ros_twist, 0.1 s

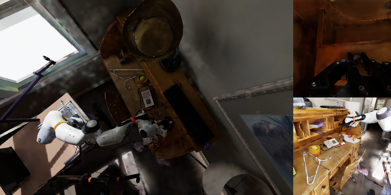R 744 -619 194, 74 -35 -57, 42 91 0, 20. Camera 595 -426 1302, 10 12 -99, 74 -67 0

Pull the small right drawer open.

twist: {linear: {x: 0.016, y: 0.007, z: 0.000}, angular: {x: 0.03, y: -0.01, z: 0.04}}
gripper: {position: 0.000}
